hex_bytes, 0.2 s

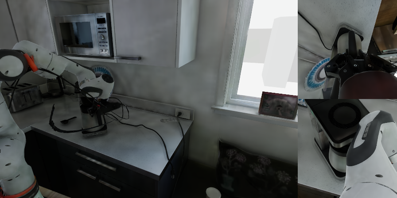R -368 524 1057, -41 82 39, -70 -1 -72, 47. Camera 696, -1 37 93, 100 2 0

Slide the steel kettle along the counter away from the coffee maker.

800800800800800800795
